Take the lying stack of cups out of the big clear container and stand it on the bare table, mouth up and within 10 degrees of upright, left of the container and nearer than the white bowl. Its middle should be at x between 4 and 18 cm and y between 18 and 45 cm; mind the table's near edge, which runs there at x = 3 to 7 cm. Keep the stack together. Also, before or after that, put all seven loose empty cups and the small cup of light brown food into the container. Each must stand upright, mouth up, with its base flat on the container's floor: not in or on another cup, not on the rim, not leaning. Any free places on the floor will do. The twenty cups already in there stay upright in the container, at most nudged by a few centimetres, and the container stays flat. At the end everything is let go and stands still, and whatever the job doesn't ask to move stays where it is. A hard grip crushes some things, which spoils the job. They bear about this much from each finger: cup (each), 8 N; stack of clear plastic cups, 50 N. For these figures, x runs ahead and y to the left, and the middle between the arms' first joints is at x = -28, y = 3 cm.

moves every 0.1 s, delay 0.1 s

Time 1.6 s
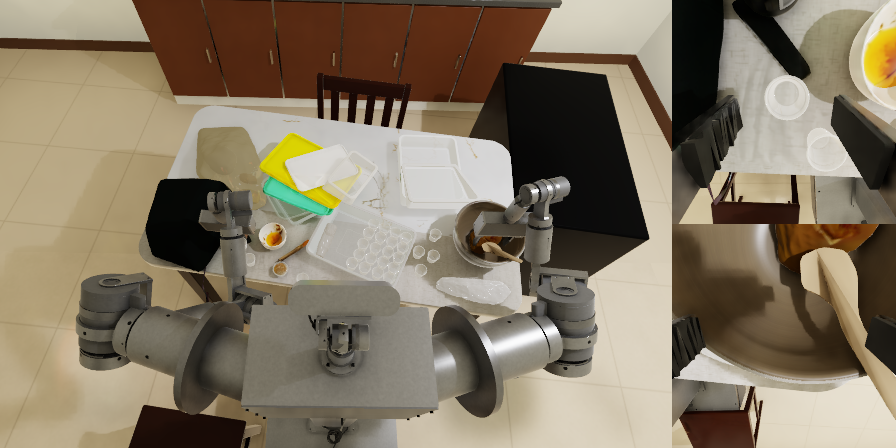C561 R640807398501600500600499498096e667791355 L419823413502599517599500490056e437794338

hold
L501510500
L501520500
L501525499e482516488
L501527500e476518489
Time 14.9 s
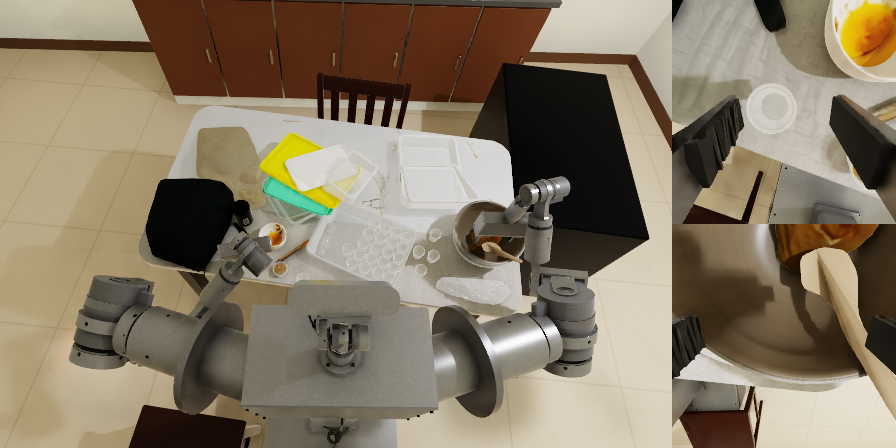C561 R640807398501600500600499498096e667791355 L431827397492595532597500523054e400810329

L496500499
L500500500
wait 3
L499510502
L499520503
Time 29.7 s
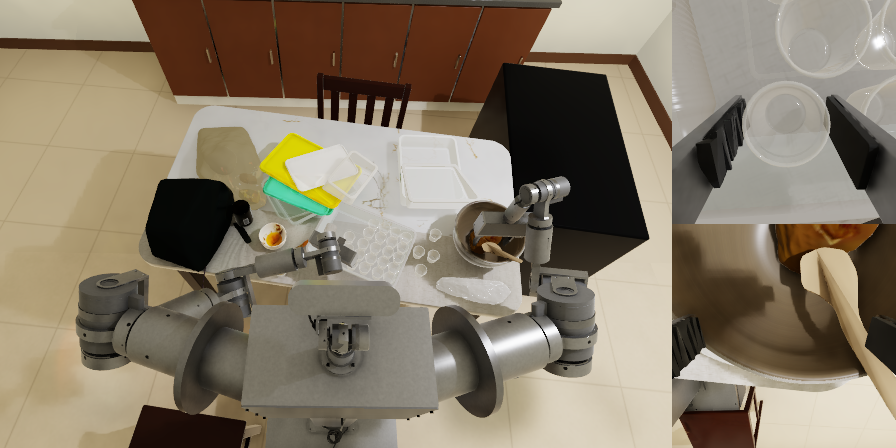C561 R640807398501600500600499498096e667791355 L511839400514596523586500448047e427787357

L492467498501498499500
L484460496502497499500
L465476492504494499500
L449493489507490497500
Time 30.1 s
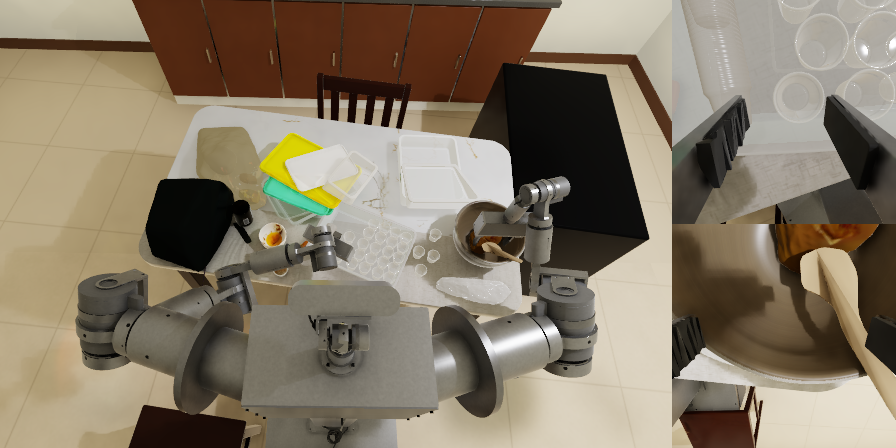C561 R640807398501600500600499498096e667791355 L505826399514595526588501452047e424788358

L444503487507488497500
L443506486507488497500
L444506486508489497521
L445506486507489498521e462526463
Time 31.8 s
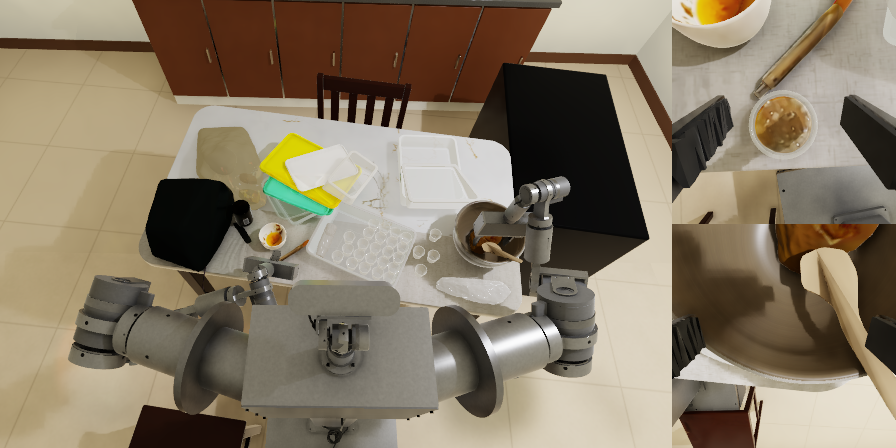C561 R640807398501600500600499498096e667791355 L459835390510587549598500481068e386810331

L500521500e499505481
L500517499
L499511499
L499508499
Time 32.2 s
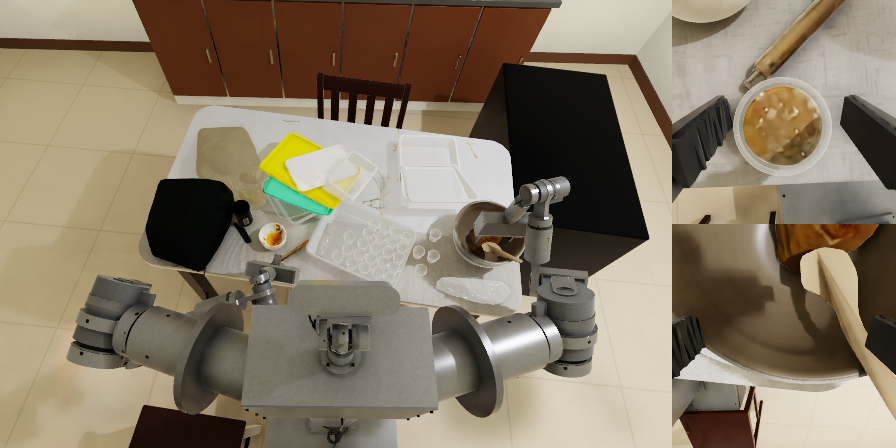C561 R640807398501600500600499498096e667791355 L459842390510587549598500481068e385811327

L500505500500500500482
L500501500500500500482e503501496
L500500500500499500494e503501496
hold
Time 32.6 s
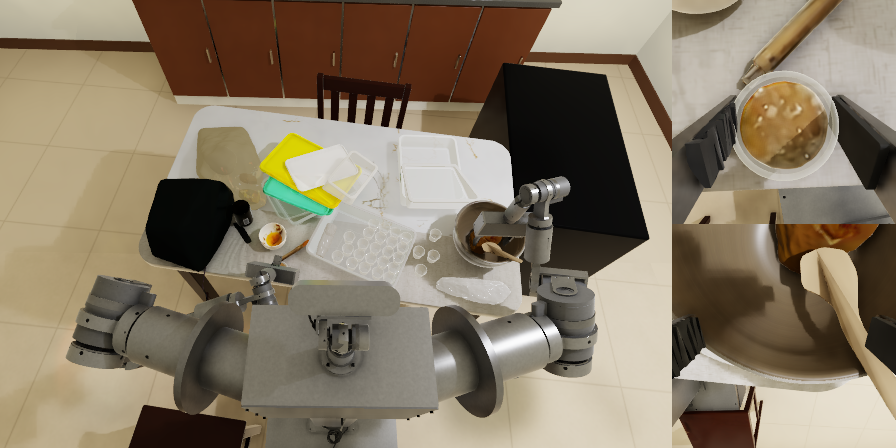C561 R640807398501600500600499498096e667791355 L459843390509587549598500481053e384812325

hold
hold
L500493500
L500485500
L500477500
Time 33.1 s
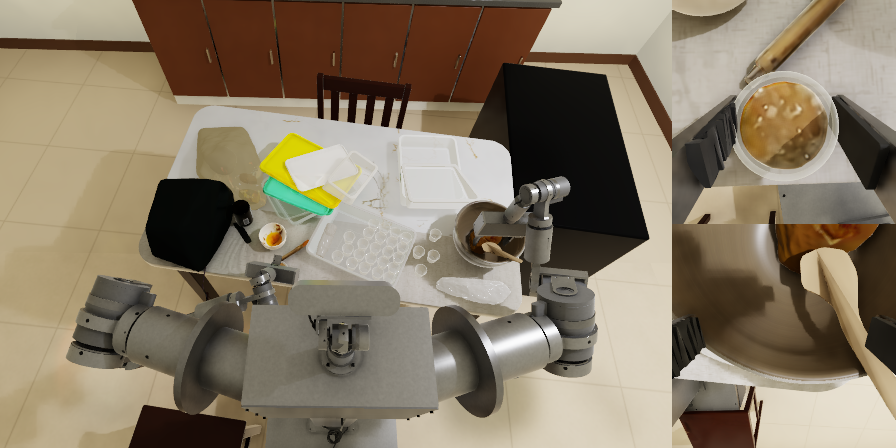C561 R640807398501600500600499498096e667791355 L458841389509587549598500482053e386812326

L500472500
L501474501e521500497
L502478501e521500494
L502489499
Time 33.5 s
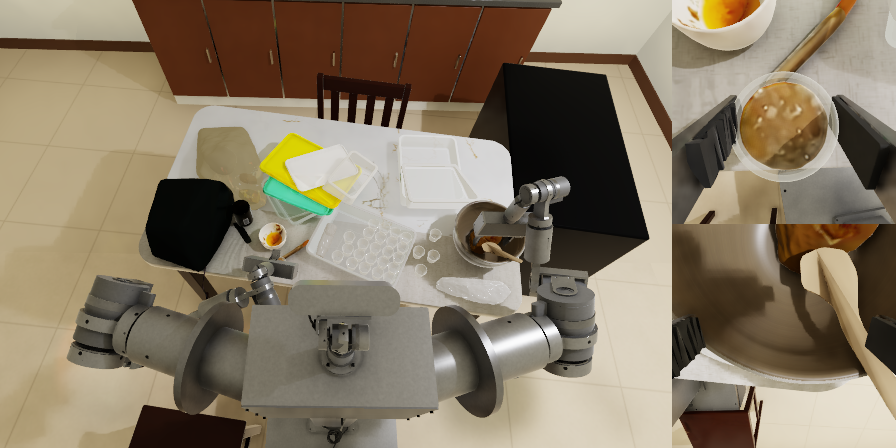C561 R640807398501600500600499498096e667791355 L458830390509587549598500482053e391811327

L501497500
hold
hold
L507497505500501500500
L513494510
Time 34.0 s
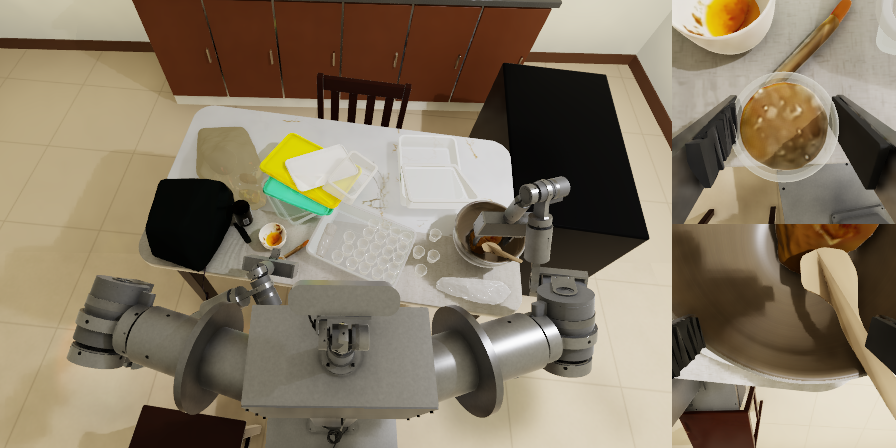C561 R640807398501600500600499498096e667791355 L460828390509587549598500481053e396810328

L521490515500502500500
L527488518500503500500
L535488524500504500500e535489515
L542489528500505500500e537485517
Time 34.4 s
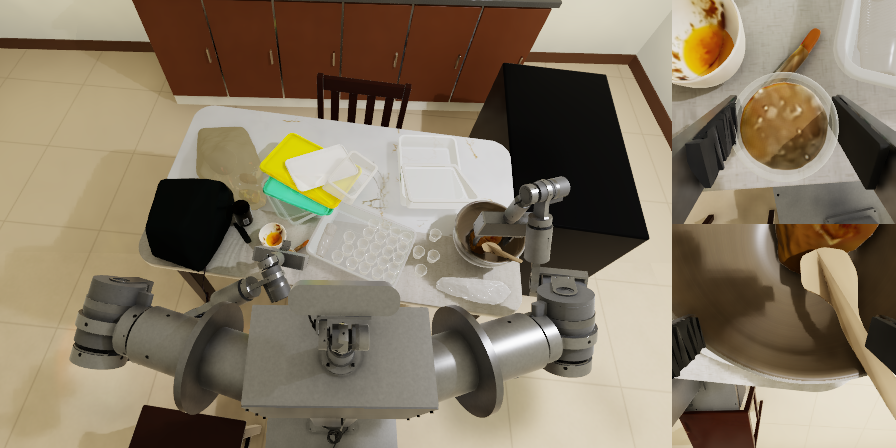C561 R640807398501600500600499498096e667791355 L469825397511587548597500478053e404807334

L547493531500506500500
L549496534501507500500
L549498534501507500500
L549499533500507500500
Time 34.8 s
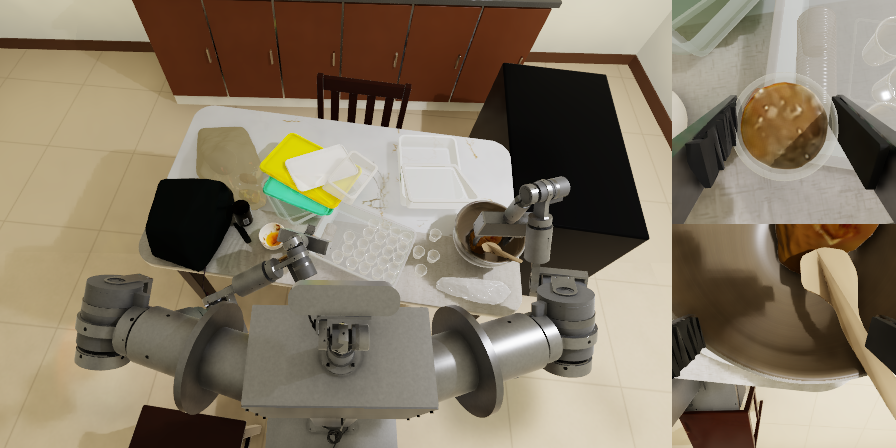C561 R640807398501600500600499498096e667791355 L490823410516587547595500468053e418799344

L550498534500507500500
L550498535500507500500
L545498531500506500500
L542498530500505500500
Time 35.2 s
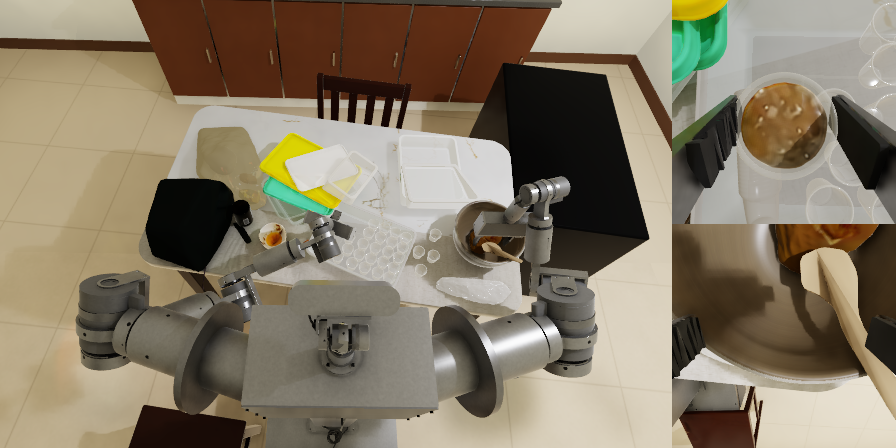C561 R640807398501600500600499498096e667791355 L512823424521587545591500458053e431786354

L535504525500504500500e521467519
L528509519e517471515
L512513511501501501500
L503516503
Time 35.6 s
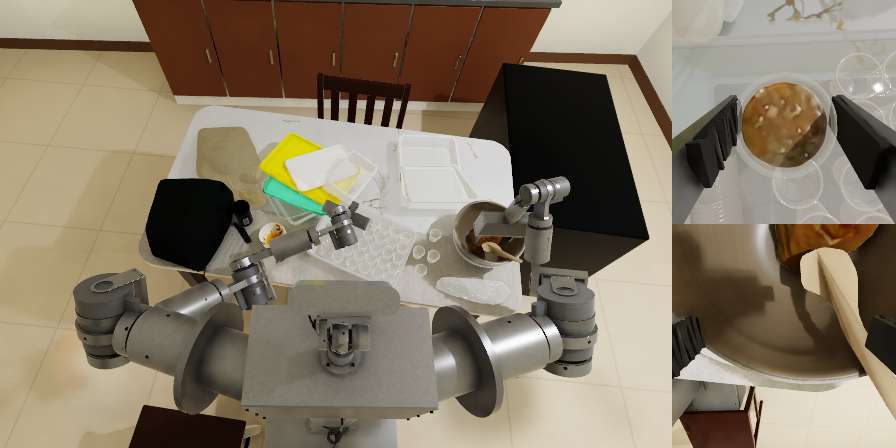C561 R640807398501600500600499498096e667791355 L526826434523587544588500453053e439775361

L500511500
L499503499
hold
hold
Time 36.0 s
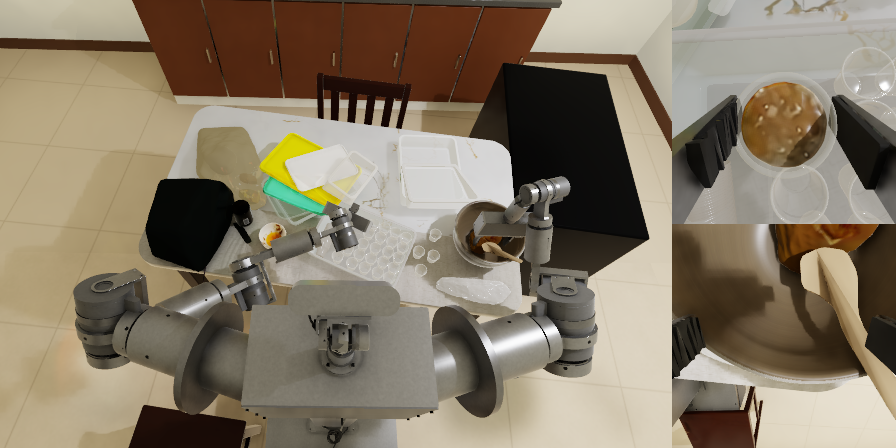C561 R640807398501600500600499498096e667791355 L526829434523587544588500453053e440775360

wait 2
L500510500
L501520500
L500521500
L500519499
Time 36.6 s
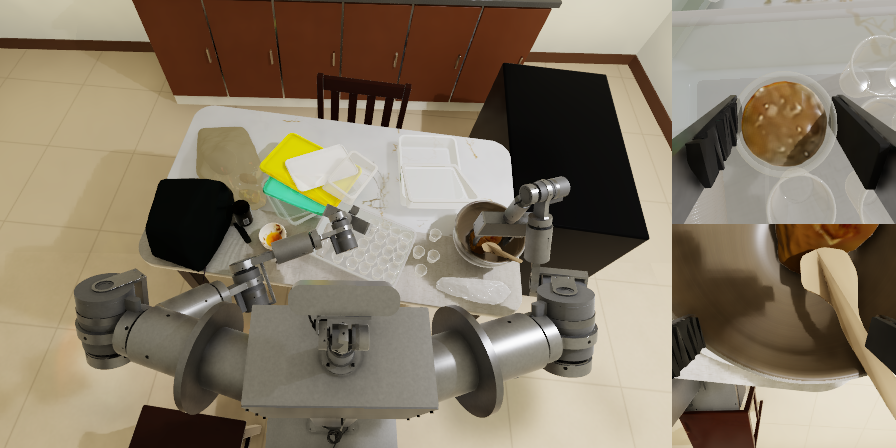C561 R640807398501600500600499498096e667791355 L527835434523587544588500453053e440775359

L500515499
L500512499e497498505
L500508500e496496507
L499505502
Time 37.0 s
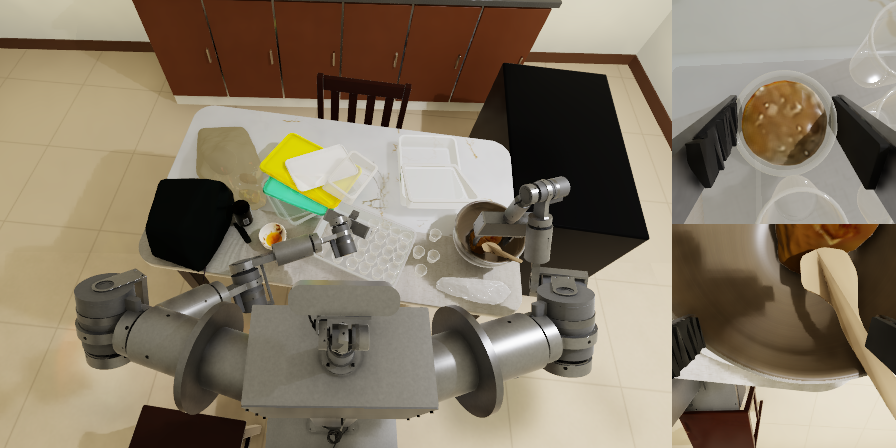C561 R640807398501600500600499498096e667791355 L527841433523587544588500453053e440776359

L500503500500499500508
L500502500500499500508
hold
Le497498505
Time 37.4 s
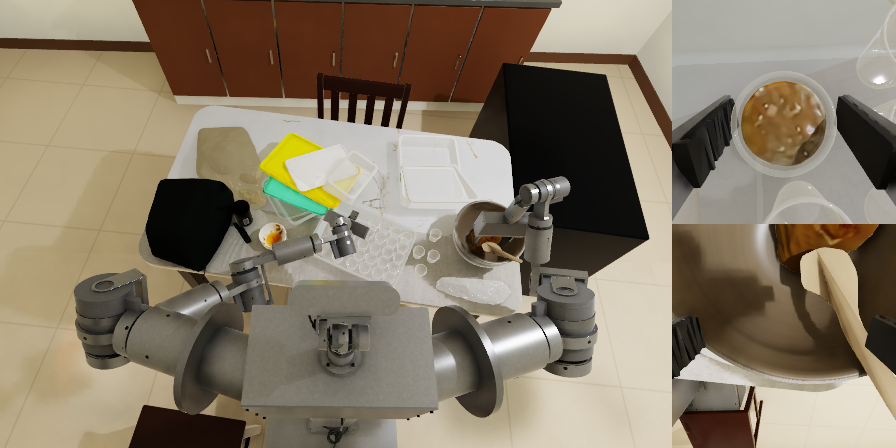C561 R640807398501600500600499498096e667791355 L527842434523587544589500454061e439775360

Le497498505
hold
hold
hold
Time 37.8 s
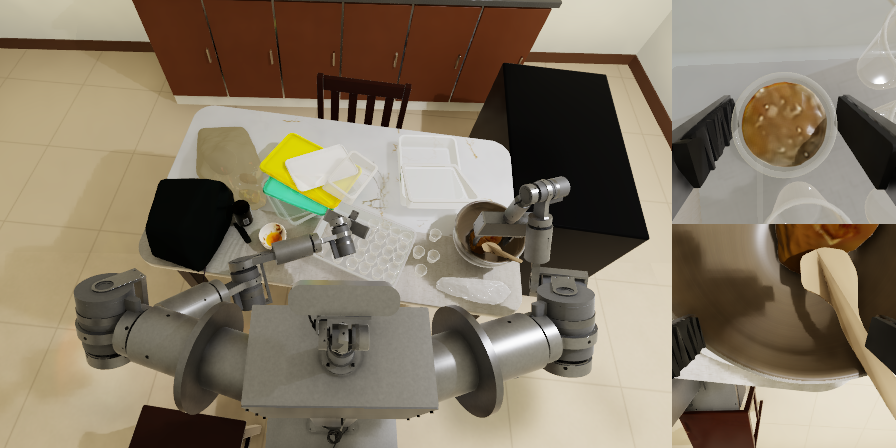C561 R640807398501600500600499498096e667791355 L527842434523587544589500454061e439775360

hold
hold
hold
hold
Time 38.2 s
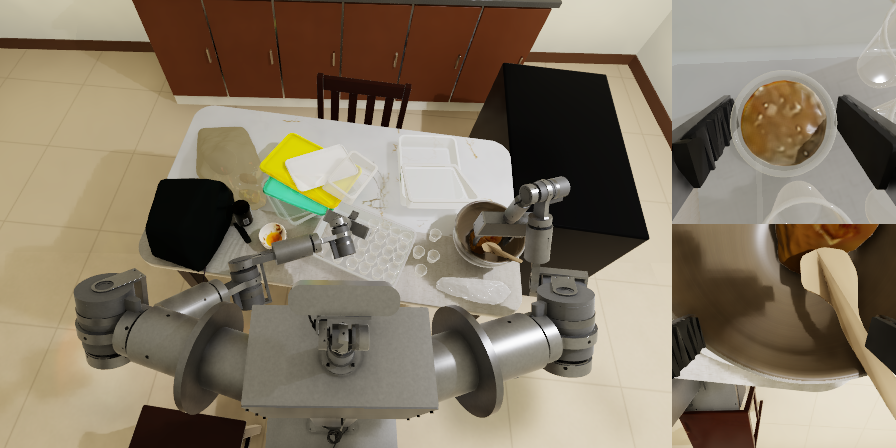C561 R640807398501600500600499498096e667791355 L527842434523587544589500454061e439775361

L500488500
L500476500
L495465497496500501500
L488457494492499503500
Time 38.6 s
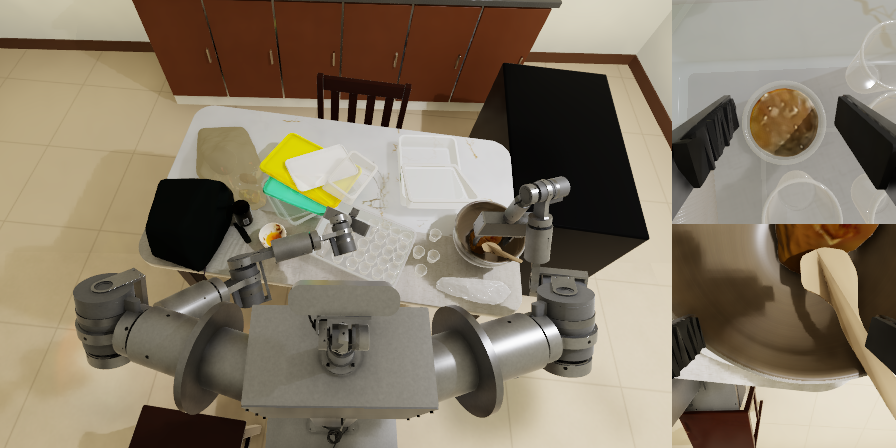C561 R640807398501600500600499498096e667791355 L526835433522588543589500454061e438773363

L472472486485498507491
L457491476478497510491
L461498479481497508500
L468501484486497506500
